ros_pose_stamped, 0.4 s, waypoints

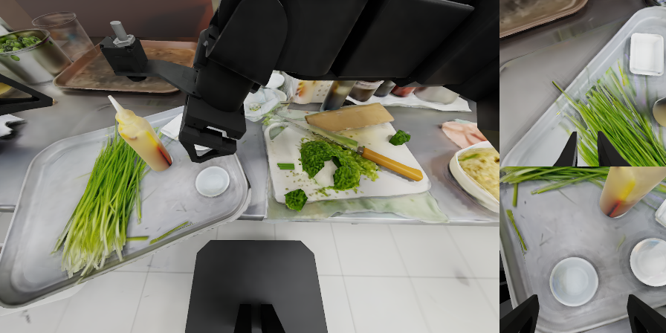R 382 108 143, -5 49 -87, 100 9 -1, 67. L 456 395 162, 60 -27 -75, -43 -90 -1, 15. Base. Camera 218 27 340, 50 0 -86, 0 -100 0
right_pose: {position: {x: 0.3824, y: 0.1080, z: 0.1427}, orientation: {x: -0.652, y: -0.714, z: -0.170, w: 0.192}}
right_gripper: {position: 0.0674}
left_pose: {position: {x: 0.4565, y: 0.3954, z: 0.1625}, orientation: {x: 0.913, y: -0.207, z: 0.345, w: 0.071}}
left_gripper: {position: 0.0147}
base: {forward: 0.0000, left: 0.0000, turn_left: 0.000}

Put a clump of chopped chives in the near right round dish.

right_pose: {position: {x: 0.3210, y: -0.0211, z: 0.0900}, orientation: {x: -0.649, y: -0.760, z: -0.019, w: 0.038}}
right_gripper: {position: 0.0685}
left_pose: {position: {x: 0.4564, y: 0.3953, z: 0.1623}, orientation: {x: 0.913, y: -0.207, z: 0.345, w: 0.071}}
left_gripper: {position: 0.0157}
base: {forward: -0.0002, left: 0.0001, turn_left: 0.001}
